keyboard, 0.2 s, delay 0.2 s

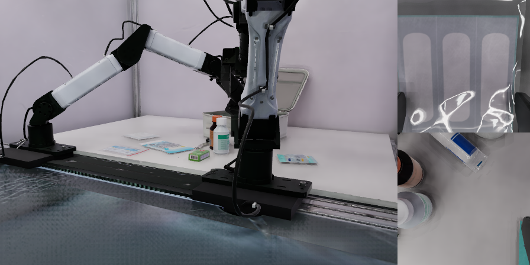R 133 56 888, 6 63 77, 100 0 -8, 86. L 177 169 1118, 61 61 51, 63 1 -77, 74. Camera 237, 0 19 98, 100 0 0

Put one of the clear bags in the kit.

L> a1 f4 x40
